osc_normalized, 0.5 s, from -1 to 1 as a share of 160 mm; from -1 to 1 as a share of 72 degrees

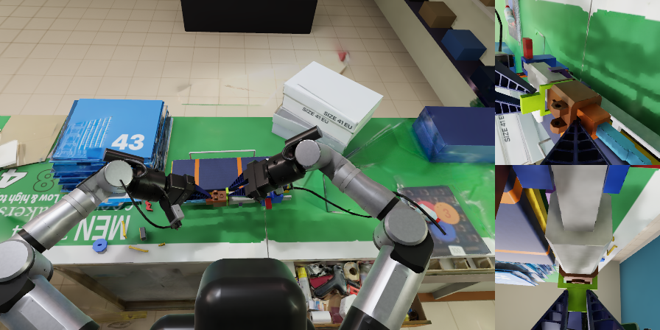R 443 1 169, 1 73 -68, -99 -7 -9, 19. L 439 70 149, 6 -82 -57, -14 55 -82, 0. Camera -5 -1 922, 59 -6 -81, -4 -100 4

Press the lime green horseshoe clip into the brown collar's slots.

[0.000, 0.005, -0.023, 0.001, -0.003, 0.002, 1.00, -0.006, -0.012, -0.002, -0.002, 0.002, -0.003, 1.00]
